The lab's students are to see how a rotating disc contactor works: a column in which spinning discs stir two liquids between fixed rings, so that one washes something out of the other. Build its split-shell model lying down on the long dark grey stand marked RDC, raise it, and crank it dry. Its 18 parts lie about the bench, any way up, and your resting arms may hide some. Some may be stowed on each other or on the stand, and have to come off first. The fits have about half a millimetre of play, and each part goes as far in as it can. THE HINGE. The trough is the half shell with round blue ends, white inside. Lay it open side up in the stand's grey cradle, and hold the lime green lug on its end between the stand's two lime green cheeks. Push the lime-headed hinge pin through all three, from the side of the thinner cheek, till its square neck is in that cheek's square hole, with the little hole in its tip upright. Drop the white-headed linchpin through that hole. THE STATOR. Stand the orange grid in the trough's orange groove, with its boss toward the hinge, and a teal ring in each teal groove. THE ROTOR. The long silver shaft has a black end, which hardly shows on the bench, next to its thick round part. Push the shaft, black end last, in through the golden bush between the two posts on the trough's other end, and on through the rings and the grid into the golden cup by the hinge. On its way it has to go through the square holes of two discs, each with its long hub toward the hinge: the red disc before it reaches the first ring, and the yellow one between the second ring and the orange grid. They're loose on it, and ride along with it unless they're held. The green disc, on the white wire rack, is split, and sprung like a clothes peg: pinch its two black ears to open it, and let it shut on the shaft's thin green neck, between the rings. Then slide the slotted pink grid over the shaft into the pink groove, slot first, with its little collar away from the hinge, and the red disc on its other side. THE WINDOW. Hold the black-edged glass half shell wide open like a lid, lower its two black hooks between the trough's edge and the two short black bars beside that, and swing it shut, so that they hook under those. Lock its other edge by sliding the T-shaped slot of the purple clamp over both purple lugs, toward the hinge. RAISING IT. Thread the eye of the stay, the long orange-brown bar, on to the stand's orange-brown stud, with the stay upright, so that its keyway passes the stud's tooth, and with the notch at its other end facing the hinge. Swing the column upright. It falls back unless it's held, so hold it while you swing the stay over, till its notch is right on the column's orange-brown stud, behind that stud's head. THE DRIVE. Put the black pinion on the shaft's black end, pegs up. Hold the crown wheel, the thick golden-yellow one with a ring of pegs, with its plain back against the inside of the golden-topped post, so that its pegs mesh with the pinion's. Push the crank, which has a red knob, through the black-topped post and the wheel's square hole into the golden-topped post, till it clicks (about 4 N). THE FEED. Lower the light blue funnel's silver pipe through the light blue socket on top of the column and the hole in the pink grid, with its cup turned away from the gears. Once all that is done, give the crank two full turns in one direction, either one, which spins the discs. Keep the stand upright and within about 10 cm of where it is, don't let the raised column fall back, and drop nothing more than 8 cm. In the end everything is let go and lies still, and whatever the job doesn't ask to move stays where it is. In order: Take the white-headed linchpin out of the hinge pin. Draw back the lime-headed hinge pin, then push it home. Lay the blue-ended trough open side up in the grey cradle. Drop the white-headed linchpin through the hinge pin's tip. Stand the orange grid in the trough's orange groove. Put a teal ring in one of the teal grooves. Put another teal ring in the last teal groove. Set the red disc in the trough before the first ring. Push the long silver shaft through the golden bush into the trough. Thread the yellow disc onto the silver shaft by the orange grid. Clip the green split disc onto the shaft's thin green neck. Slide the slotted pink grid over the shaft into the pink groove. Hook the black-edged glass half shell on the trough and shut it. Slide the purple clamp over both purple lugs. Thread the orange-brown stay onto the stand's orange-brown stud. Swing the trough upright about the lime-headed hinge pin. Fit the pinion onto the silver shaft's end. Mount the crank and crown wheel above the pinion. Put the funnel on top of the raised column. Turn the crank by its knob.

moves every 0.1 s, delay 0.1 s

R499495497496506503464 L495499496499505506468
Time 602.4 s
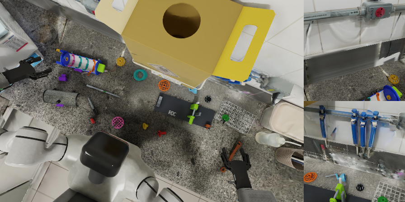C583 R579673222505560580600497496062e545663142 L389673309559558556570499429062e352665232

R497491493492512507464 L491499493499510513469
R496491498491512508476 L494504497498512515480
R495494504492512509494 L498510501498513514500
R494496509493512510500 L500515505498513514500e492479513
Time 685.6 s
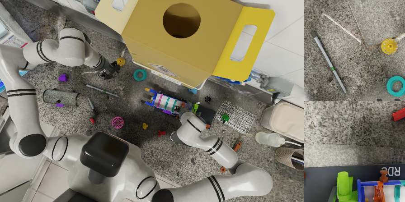C583 R538715265508597523406500533014e570631210 L459690303514599503572488569022e398625296

R499471493 L504519507492489488500
R500482496 L504520507491490488500
R501494499 L505521507490491487500
L506522505490491487500
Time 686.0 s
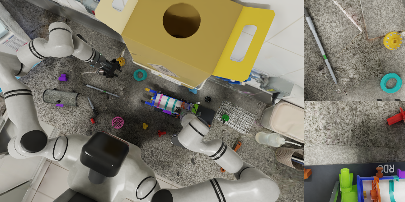C583 R537707263508597524406500533014e570626209 L461698306532595495559484579022e387634294

L507523505489490488500
L508524505488491488500
L509524504488491488500
L509523502489492489500
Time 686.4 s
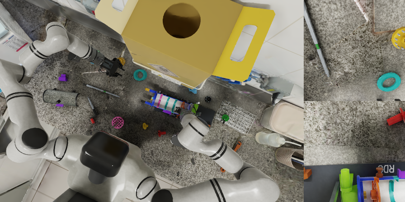C583 R537707263508597524406500533014e570626209 L464707309549586487546488588022e381646291

L509519501490493491500
L508515501492495493500
L509511500494497494500
L508509499494497495500
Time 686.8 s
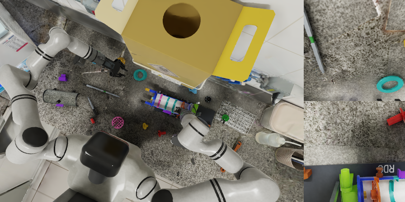C583 R537706263508597524406500533014e570626209 L466714310560578481537494593022e381654288

L507507498495497496500
L506506499496498497500
L505505500497498497500
L505504499498499498500
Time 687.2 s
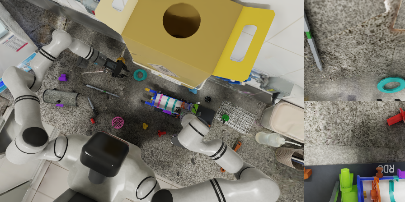C583 R537706263508597524406500533014e570626209 L468717310564574478534498594022e382658287

L504504499498499498500
L504504500498499498500
L504504500498498498500
L503502500
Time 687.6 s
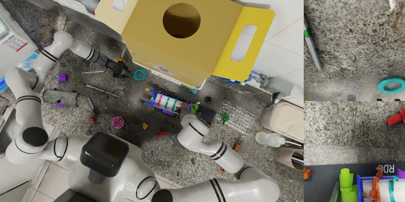C583 R537706263508597524406500533014e570626209 L470719310566572477533500595022e383660287

hold
hold
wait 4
L509509497
L517517494500499500500
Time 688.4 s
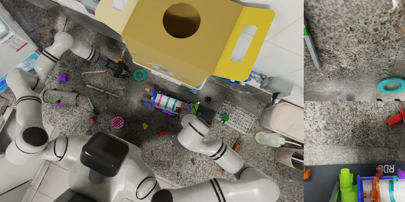C583 R537706263508597524406500533014e570626209 L471720310567571478531500595022e384661286

L513513494
L511510495
L511512496500499501500
L512512495
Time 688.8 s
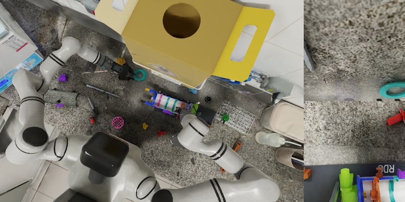C583 R537706263508597524406500533014e570626209 L476725308567571479530501595022e386664286

L508506497
L506506498
L506507498
L506506497
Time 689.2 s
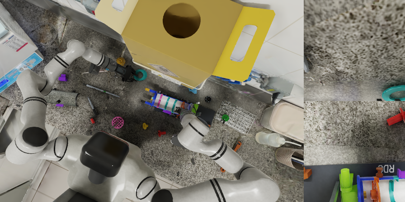C583 R537706263508597524406500533014e570626209 L479728307567571479529501596022e388666285

L505505498
L503504499
L503503499
L503504499
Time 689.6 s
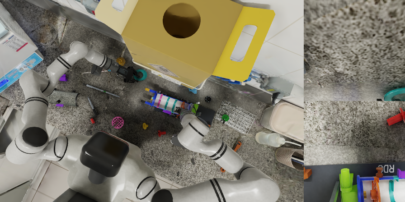C583 R537706263508597524406500533014e570626209 L481730306567571479529501596022e390667285

L504504498
L504504498
L502502499
hold
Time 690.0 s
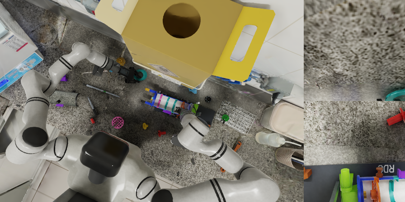C583 R537706263508597524406500533014e570626209 L482731306567571479529501596022e391667285

hold
hold
L500501500501501500478
L500501500501501500478
L500500500500500500489
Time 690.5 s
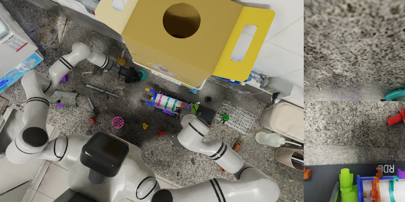C583 R537706263508597524406500533014e570626209 L482731306567571479530500595005e391667285

hold
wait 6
L500497500
L500493500
L500494500
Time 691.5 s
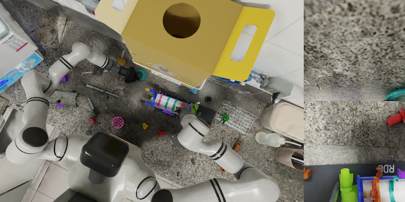C583 R537706263508597524406500533014e570626209 L482731305567571479530501595000e391667285

L500497501
hold
hold
L500500500500500500522
L500500500500500500522
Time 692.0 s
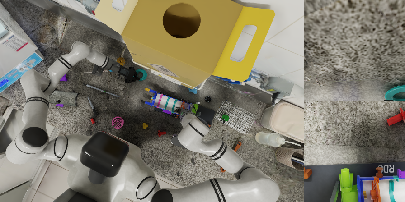C583 R537706263508597524406500533014e570626209 L482730305567571479530500595002e391667285

L500500500500500500516
hold
hold
hold
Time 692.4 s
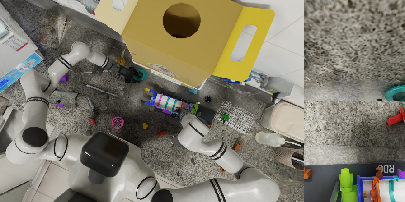C583 R537706263508597524406500533014e570626209 L482730305567571479530500595021e391667285

hold
L499502501
L499504501500501500500
L500503500
L502503499
L501504499
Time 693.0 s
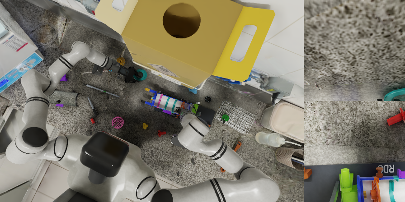C583 R537706263508597524406500533014e570626209 L482731306567571478531500595021e391667285

L501503499
hold
hold
hold
L500501500500500499479
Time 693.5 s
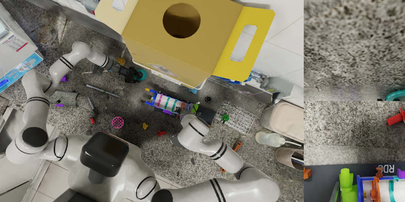C583 R537706263508597524406500533014e570626209 L482731306567571478531500595021e392667285

L500501500500500500479
L500501500500500500490
L500501500500501500490
L500500500500500500490
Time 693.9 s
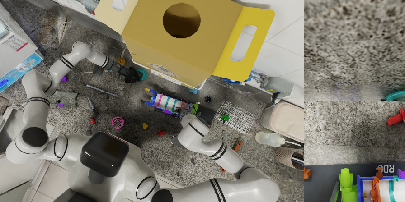C583 R537706263508597524406500533014e570626209 L482732306567571478531500595010e392667285

hold
hold
hold
hold
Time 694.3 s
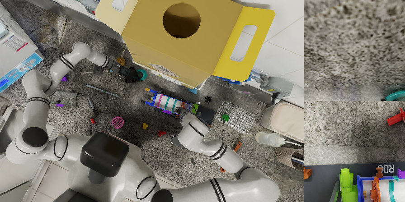C583 R537706263508597524406500533014e570626209 L482732306567571478531500595010e391667285

L499491500
L499481500
L500477499506504499490
L499479498511508498490
L497483496514510498490
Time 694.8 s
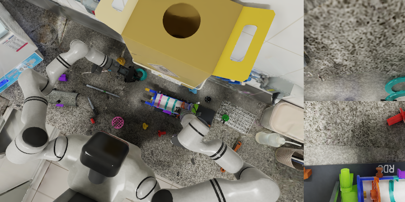C583 R537706263508597524406500533014e570626209 L482725305567571479535495594010e389665286

L496486494516510498490
L497486491516511497490
L496487490515511497490
L496487489515511497490
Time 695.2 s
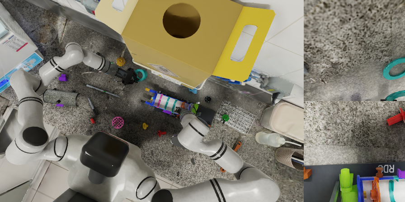C583 R537706263508597524406500533014e570626209 L481719301566573484549474583010e383663285

L497487488515512498490
L497488487515512498490
L498488487515512497490
L498489487515511498490
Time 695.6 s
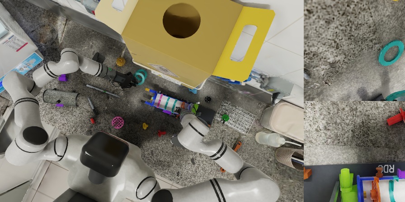C583 R537706263508597524406500533014e570626209 L480714295567574488561455565010e378662283

L500489488515511498490
L500490487515512498490e496501496
L500491487514512498490
L502491486514513498490
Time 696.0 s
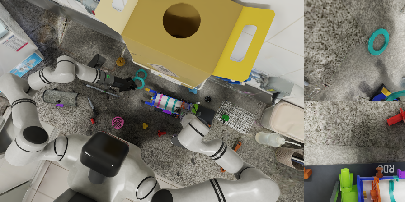C583 R537706263508597524406500533014e570626209 L480710290567574493569441542010e375661281

L503491487514513498490
L503491487514513498490
L504491487514513499490
L505492488514513499490
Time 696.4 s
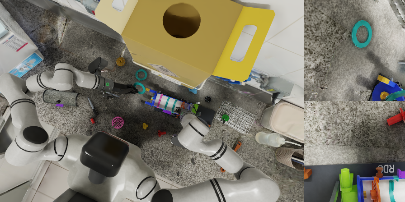C583 R537706263508597524406500533014e570626209 L481706284568573495573434516010e375660281

L506492488514513498490
L506492489514513498490
L507492489514514499490
L508493490513515499490
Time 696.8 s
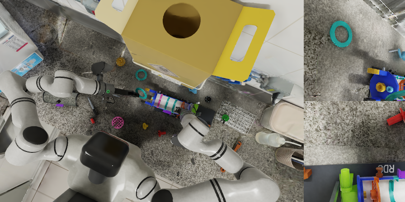C583 R537706263508597524406500533014e570626209 L483703280568573497572432488010e376659283

L509494490513515499490
L510494490513514499490e513500507
L511494490513515499490
L512495490512515499490
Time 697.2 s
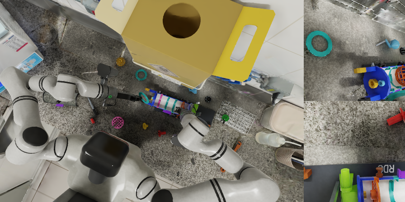C583 R537706263508597524406500533014e570626209 L487701276568573496566436460010e381657287

L512496491512514499490
L513496492513514499490
L514496492514514498490
L514496493514514498490
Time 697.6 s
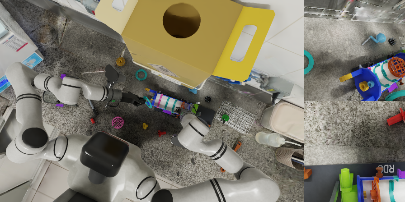C583 R537706263508597524406500533014e570626209 L491700273568573496554446436010e387656290

L515497493514514498490
L517497495514513498490
L517497495514512498490
L518498496515512497490e519505502
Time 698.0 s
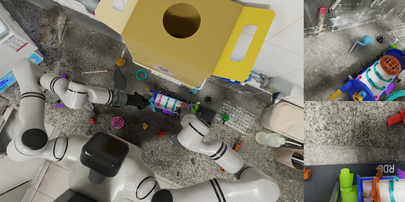C583 R537706263508597524406500533014e570626209 L497700271569573498539461417010e394655292

L518499496516512497490e518508500
L518500496515511497490
L519500496515511497490
L520500498515511497490
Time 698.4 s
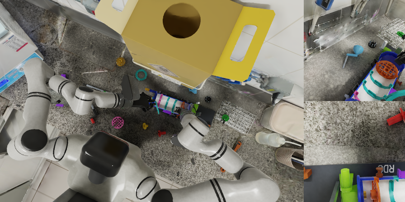C583 R537706263508597524406500533014e570626209 L504700271571570503523481405010e401656293

L522500499516511497490
L522502500515511497490
L522502499515512498490
L522503501515512499490
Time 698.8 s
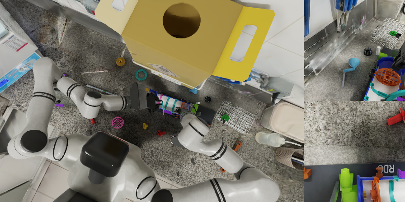C583 R537706263508597524406500533014e570626209 L512702272574567507507503400010e407657293

L523503501515512499490
L523505502515511499490e517503498
L523506502516511500490e518503497
L514504499508507500490
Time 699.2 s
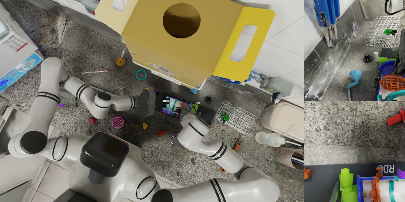C583 R537706263508597524406500533014e570626209 L521704274576565510491526404010e413656293

L512503499507506499490
L513506502509507500490
L513506501508507500490
L509502499505505499490
